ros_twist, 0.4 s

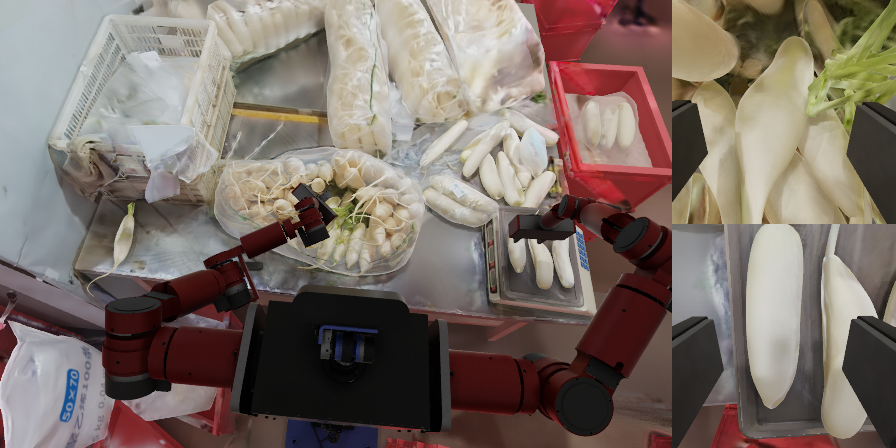R 465 -542 215, 17 -11 -98, -2 -99 11, 59. L 566 106 139, 50 -9 -86, -58 -77 -26, 68. Camera -104 13 1317, 45 3 -89, 9 -100 1

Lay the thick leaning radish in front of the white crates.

right_twist: {linear: {x: 0.000, y: 0.000, z: 0.000}, angular: {x: 0.00, y: 0.00, z: 0.00}}
right_gripper: {position: 0.057}
left_twist: {linear: {x: 0.008, y: -0.002, z: -0.012}, angular: {x: 0.00, y: 0.00, z: 0.00}}
left_gripper: {position: 0.068}
